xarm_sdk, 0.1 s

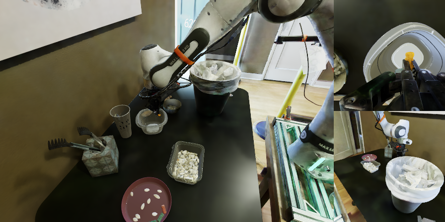R 672 -34 121, -1 -3 -100, 32 95 -3, 7. Camera 352 564 655, 32 -72 -61, -93 -38 -3
arm.set_servo_cartesian([672.0, -33.6, 121.1, -178.1, -0.2, 161.6])
arm.set_gripper_position(70)

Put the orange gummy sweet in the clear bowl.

arm.set_servo_cartesian([689.6, -32.3, 72.0, -179.7, -0.4, 162.2])
arm.set_gripper_position(2)
